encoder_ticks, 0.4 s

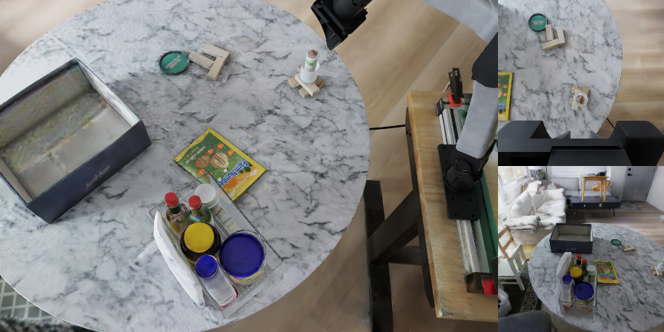R joints -37 106 108 -66 0 0, 320 -245 198, 35 -26 -90, -60 -80 0, 34. Camera 468 454 905, 4 -46 -89, -100 -7 -1
1622,3255,3273,1298,2047,2046,34

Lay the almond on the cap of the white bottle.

1623,3222,3256,1298,2048,2046,34
